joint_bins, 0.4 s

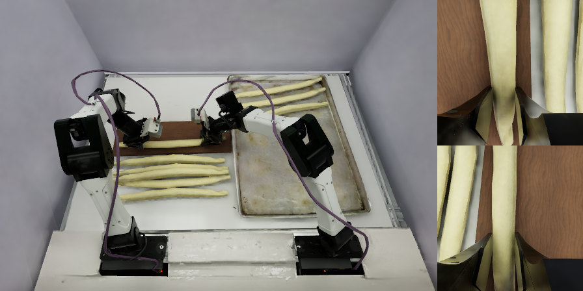R joints 35 133 98 -16 -46 -45, 382 101 42, -7 84 -55, 99 11 3, 27. L joints 10 118 87 -64 27 104, 373 324 38, -1 -47 -88, -100 4 -1, 28. Camera -109 45 859, 50 -1 -87, -1 -100 1

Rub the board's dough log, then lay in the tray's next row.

121 151 180 93 126 116 36 126 149 166 117 129 125 37
